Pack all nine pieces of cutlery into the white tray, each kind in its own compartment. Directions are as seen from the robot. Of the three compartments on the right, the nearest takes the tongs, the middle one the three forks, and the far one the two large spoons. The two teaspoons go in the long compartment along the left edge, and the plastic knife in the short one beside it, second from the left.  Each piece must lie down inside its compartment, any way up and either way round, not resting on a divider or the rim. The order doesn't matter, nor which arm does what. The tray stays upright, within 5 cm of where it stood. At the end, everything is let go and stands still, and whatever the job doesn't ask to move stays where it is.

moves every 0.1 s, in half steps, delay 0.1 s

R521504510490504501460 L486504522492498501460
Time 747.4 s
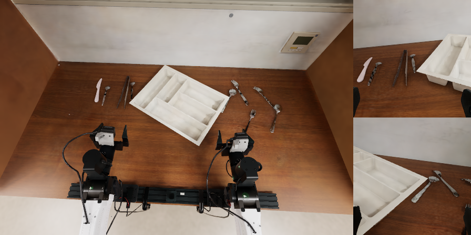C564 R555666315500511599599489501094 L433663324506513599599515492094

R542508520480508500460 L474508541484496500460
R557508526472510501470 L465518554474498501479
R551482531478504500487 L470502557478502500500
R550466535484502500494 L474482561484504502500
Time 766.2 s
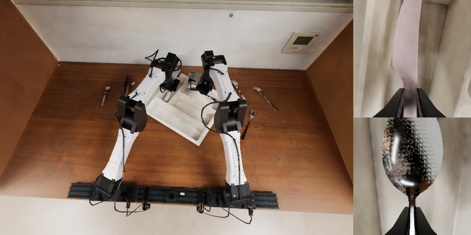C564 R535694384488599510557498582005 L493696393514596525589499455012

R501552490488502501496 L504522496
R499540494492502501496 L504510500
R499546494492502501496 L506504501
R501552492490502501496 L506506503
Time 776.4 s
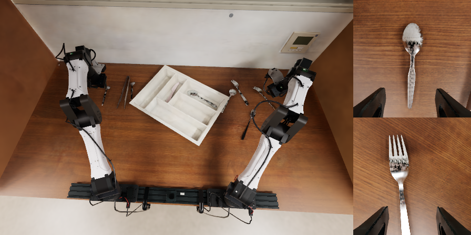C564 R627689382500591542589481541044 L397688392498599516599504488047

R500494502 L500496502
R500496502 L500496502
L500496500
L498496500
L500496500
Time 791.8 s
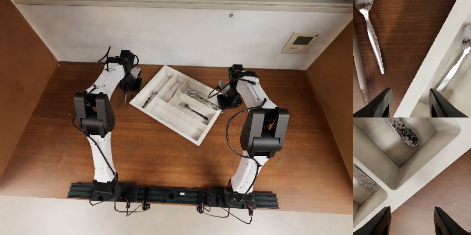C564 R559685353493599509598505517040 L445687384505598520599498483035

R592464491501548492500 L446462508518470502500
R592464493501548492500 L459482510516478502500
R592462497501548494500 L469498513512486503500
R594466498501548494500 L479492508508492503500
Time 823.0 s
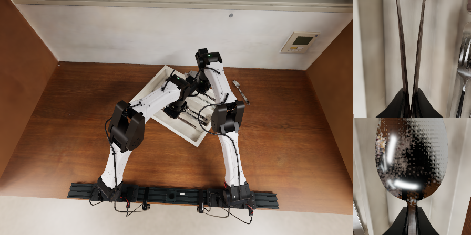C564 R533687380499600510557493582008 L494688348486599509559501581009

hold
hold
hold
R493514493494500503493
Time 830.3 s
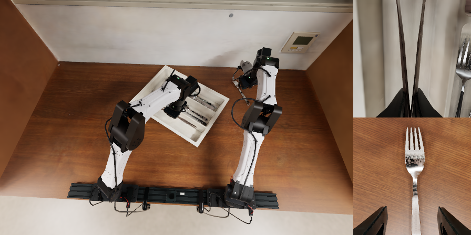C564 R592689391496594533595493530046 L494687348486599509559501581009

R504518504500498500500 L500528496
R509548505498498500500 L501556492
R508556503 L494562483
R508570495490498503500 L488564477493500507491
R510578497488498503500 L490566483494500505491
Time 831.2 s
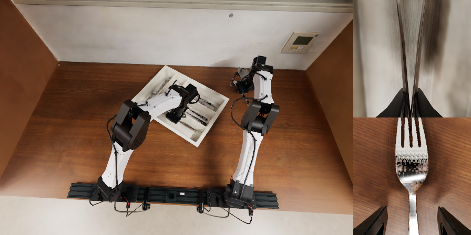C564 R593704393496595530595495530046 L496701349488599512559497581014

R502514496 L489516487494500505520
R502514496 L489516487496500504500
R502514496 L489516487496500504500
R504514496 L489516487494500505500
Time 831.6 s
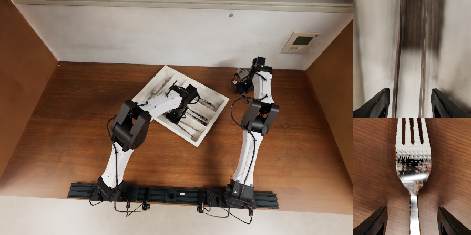C564 R593704393496595530595495530046 L496702348488599512559498581039

R501514494 L489512489
R501512494 L493508493
R501512494 L498482498
R501512494 L502458504
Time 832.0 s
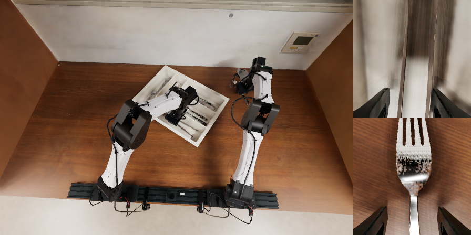C564 R593704393496595530595494531046 L495703347486599510559500581039

R501512494 L509448511
R501512494 L516444520508498495500
R501512494 L512448515506498495500
R499512494 L511450513506500495500
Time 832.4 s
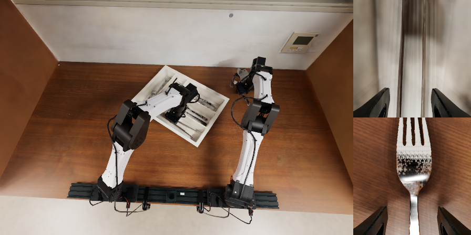C564 R593704393495595531595495531046 L494698347484598507559503581039

R499512494 L511454513508500495500
R499512494 L511456513508500495500
R499512494 L509454511508500495500
R499512494 L511452513507500493500
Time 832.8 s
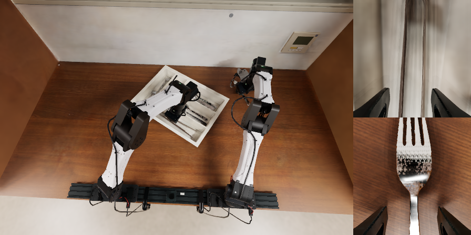C564 R593704393495595531595495531046 L494695347484598507559504581039

R499512494 L511452513507500493500
R499512494 L511452513507500493500
R499512494 L511456513507500493500
R499512494 L511462513507500493500
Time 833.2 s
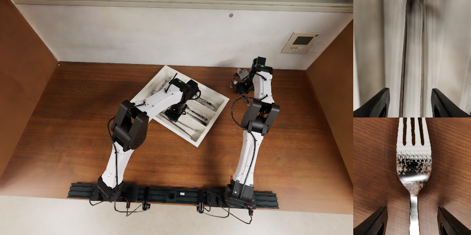C564 R593704393495595531595495531046 L494693347483598507559504581039

R499512494 L511466511507500493500
R499512494 L509468511507500493500
R499512494 L509470511507500493500
R499512494 L509468511507500493500
R499512494 L507470509508500495500
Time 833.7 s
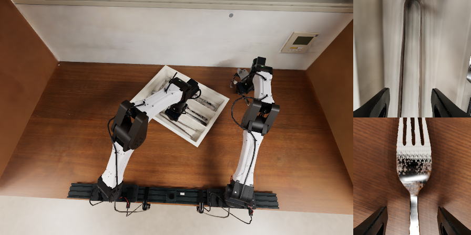C564 R593704393495595531595495531046 L495692347484598507559503581039

R499512494 L505474506506500495500
R499512494 L502480504
R499512494 L502482504
R499512494 L502488502
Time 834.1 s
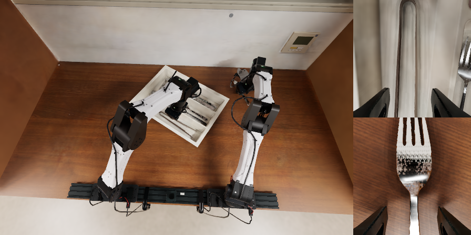C564 R593704393495595531595495531046 L495689348486599509559501581039

R499512494 L500496500
R499512494
R501512494
R499512494
R499512494496500500460
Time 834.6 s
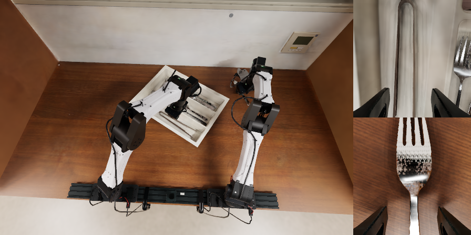C564 R593704393495595531595495531046 L495688348487599510559500581039

R499512494496500500460
R502510496498500500478
R504510496498500500492
R502510496498500500493
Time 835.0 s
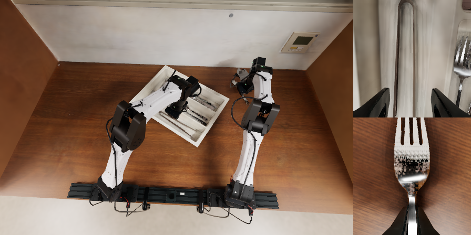C564 R593705393494595530595495532008 L495688348487599510559500581039

R502510496498500500493
R504480502502502498493 L494490497500500500520
R505450506506502497493 L487476495498500498520
R505448508506502497493 L487476495498500498509
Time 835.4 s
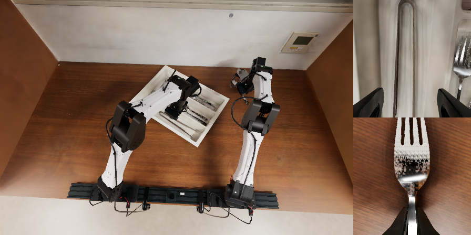C564 R593705392494595530595495532008 L495687348487599510559500581054

R507418513514502495493 L481480496
R508396521519502494493 L476486496
R506384519522502496493 L469492493
R494366519524496496493 L459498490494502499500
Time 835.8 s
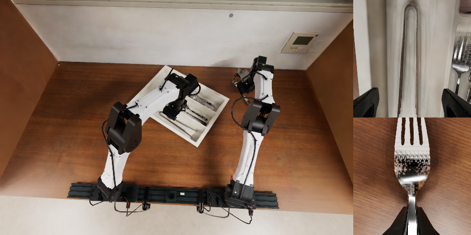C564 R593702390495596527595495531008 L494683347488599511559498581059

R481360514524492496493 L451502489492500497500
R460362504522486498493 L446504487492502497500
R442370500520482500493 L451504489493502495500
R427394489516480502493 L452506487493504495500
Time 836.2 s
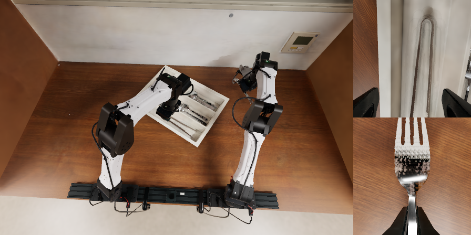C564 R592693389496596529594494533008 L487681345488599509558499582059

R410422489514478503493 L450510487494504497500
R402440484511478505493 L450512487494504497500
R402444484509478505493 L450512487492502497500
R408438485511478505493 L450512487491502495500
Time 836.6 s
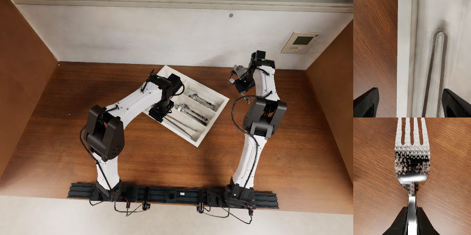C564 R582689384493596527591495542008 L479681343490599509558499581059

R410434487515480505493 L452512487493504495500
R410434485515480505493 L452512485493504495500
R410436483513480505493 L452510485494504497500
R410438483513478505493 L452512485494504497500
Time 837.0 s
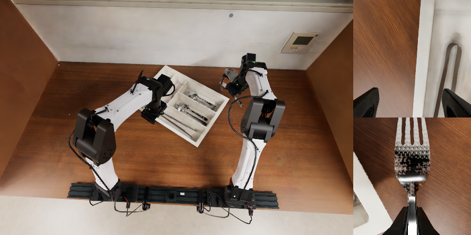C564 R571688379489596525587497550008 L471681341492599507558499582059

R410442483513478507493 L452512487493504495500
R410442483513480507493 L452512485491504495500
R410442483513480507493 L452512485491504495500
R408442483511480507493 L454512485493504495500
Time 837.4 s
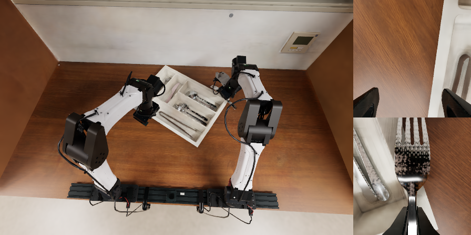C564 R560688374486597522582499558008 L464680339493600506557499582059

R408444481511480507493 L454512485493504495500
R410446481511480507493 L454508485493504495500
R409446479511480507493 L454508485493506495500
R410446481511480507493 L454506485493506495500
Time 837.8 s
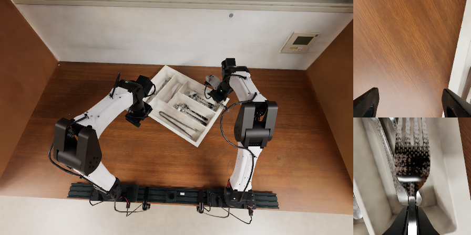C564 R548687369483597519576500565008 L456680337495600505557499582059

R409448479511480509493 L454504485493506495500
R409448479511482509493 L456502482491506495500
R411450477511482509493 L456502480491506495500
R409450477511482509493 L458500480491506495500
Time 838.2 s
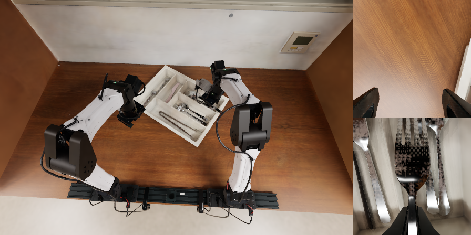C564 R537687364481597516569502572008 L449678336497600505557497582059

R411452477509482509493 L460498478489506495500
R433452489509488509493 L472502483491504495500
R439456490509490509493 L476502486491504495500
R444460488509492509493 L478500486491504495500
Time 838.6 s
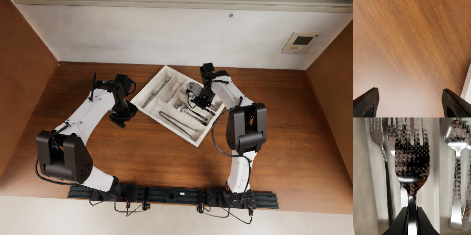C564 R527687360480597513563502578008 L443676334498600504557498582059

R442462486509492509493 L476498486493504495500
R447460491509494509493 L483498494495504494500
R460462500509496509493 L491502495496504496500
R470468503511498509493 L496506496496504496500
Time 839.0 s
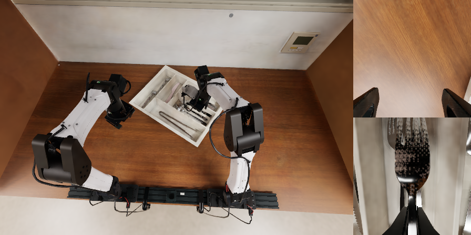C564 R523688357479597511559503581008 L440674332499600502558499582059

R474474505511500509493 L498506498496502496500
R476476500509500509493 L498506498
R474472505509500509493 L496506498
R474472505509500509493 L498506500
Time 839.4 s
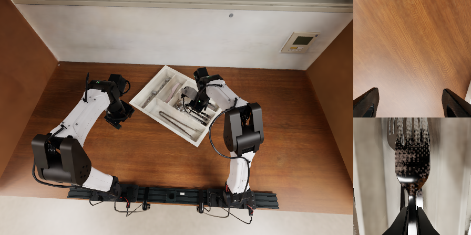C564 R523691357479597512559503581008 L440674332500600502558499581059

R475470507509500509493 L500506500
R474468505507500509493 L500506500
R475464507509500509493 L500506500
R475464507509500509493 L500506500
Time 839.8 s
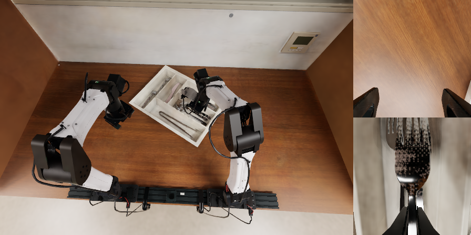C564 R522692357479597512559503581008 L439674332501600502559498581059

R474464505507500509493 L500506500
R474462505507498509493 L500504500
R477462506509498507493
R483466508509500505493
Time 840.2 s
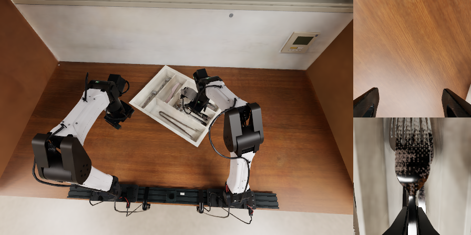C564 R521692357477597513559503581008 L439675332501600501559499581059

R491474507506500503493
R497486508
R499494508
R501496508
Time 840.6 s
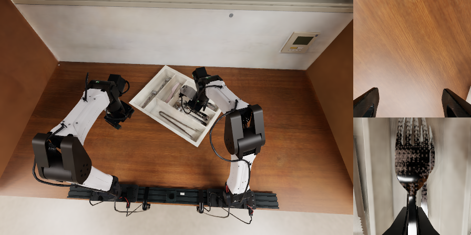C564 R519688357475596515559502581008 L439675332501600500559499581059

R501498506
hold
hold
R502504500
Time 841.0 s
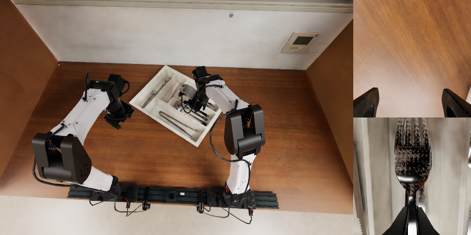C564 R519687358475596516559502581008 L439675332501600500559499581059

R502504500
R502504500
R500532498
R496558498
R499578492
R503596474485500495493
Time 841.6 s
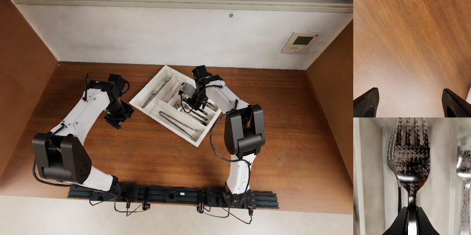C564 R518688361474594522559498581008 L439675332501600500559499581059

R505594469483500496493
R505586469485500495493
R505566471488500497514
R503552474488500497514
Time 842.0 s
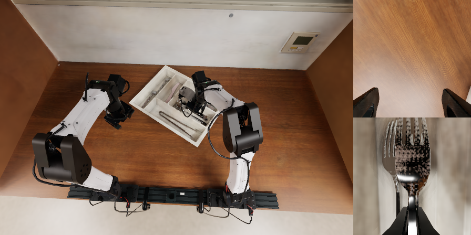C564 R518695361474594521559498581009 L439675332501600500559499581059

R503546474488500497510
R503546474488500497500
R503546474488500497500
R503546474488500497500
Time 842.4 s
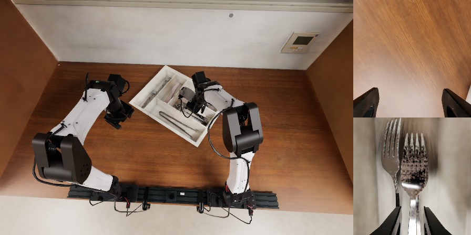C564 R518696361474594521559498581021 L439675332501600500559499581059

R502516482488500497500
R497478494492500497500
R495436507
R491404525508500501500
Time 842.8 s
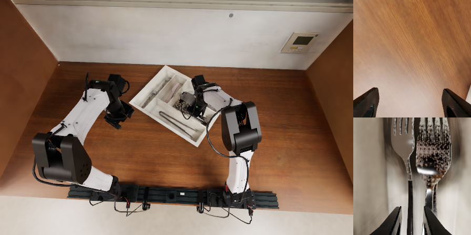C564 R519699356476596512559505581021 L439675332501600500559499581059

R506404519508500499540
R523408510506500495540
R543418506507500493517
R559424504511500493500
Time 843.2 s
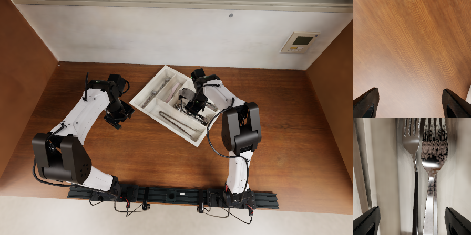C564 R520691354478597506559509580060 L439675332501600500559499581059

R577434502513500491500
R586444497511500489500
R589458485507498485500
R588472475501496486500
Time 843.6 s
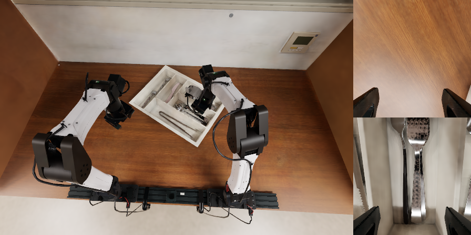C564 R529685353481598507560506580060 L439675332501600500559499581059

R587474471500496484500
R588472473500496484500
R588466473500496484500
R588462473501496486500
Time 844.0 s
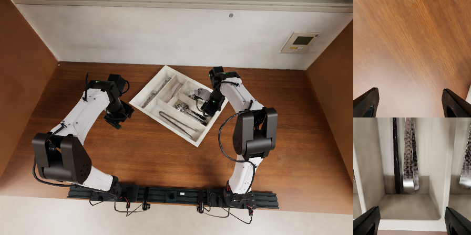C564 R540684348487599502560506580060 L439675332501600500559499581059

R564466481503496488500
R558464482503494490500
R554464480503494490500
R558462482503496490500
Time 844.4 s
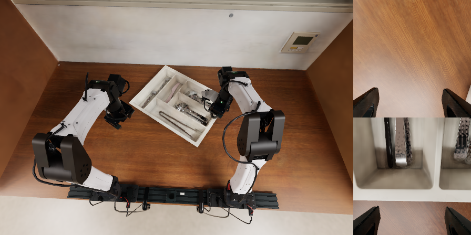C564 R549682345491600499560506580060 L439675332501600500559499581059

R547464487505498489500
R553458485503496490500
R562448479501496488500
R555448488505498489500
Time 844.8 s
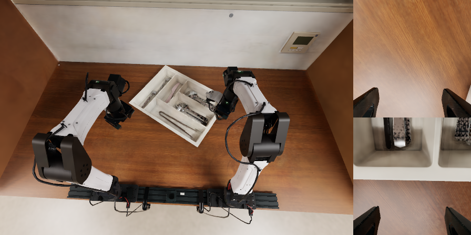C564 R554681342493600495559508580060 L439675332501600500559499581059

R539450506513498491500
R523456512515496492500
R519458512514498495500
R517460510512498495500
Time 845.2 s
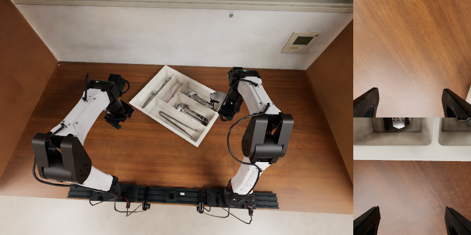C564 R558679340496600493559508580060 L439675332501600500559499581059

R517462510512498495500
R515468509512500495500
R513480505508500497500
R506492501
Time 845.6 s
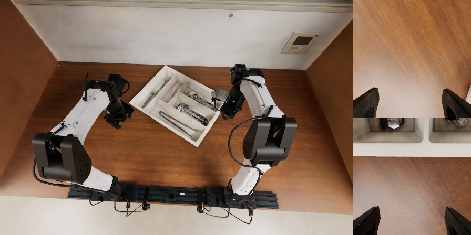C564 R560675341497600498559503581060 L439675332501600500559499581059

hold
hold
hold
hold
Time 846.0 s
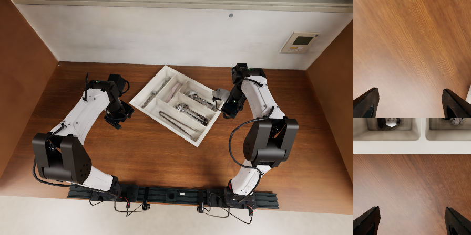C564 R560674341498600499559502581060 L439675332501600500559499581059

hold
hold
hold
hold
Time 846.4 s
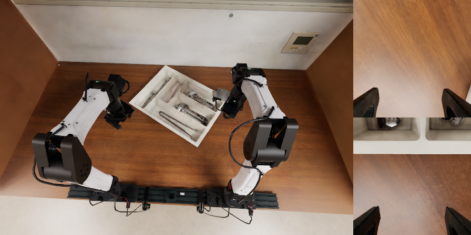C564 R560674341498600499559502581060 L439675332501600500559499581059

hold
hold
hold
hold
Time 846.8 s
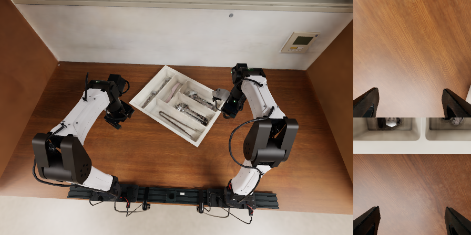C564 R560674341498600499559502581060 L439675332501600500559499581059

hold
hold
hold
hold
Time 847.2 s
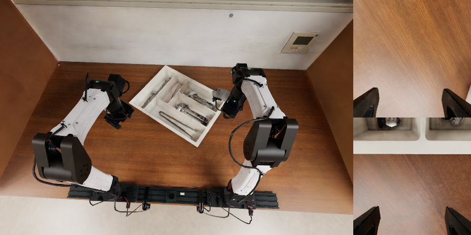C564 R560674341498600499559502581060 L439675332501600500559499581059

done
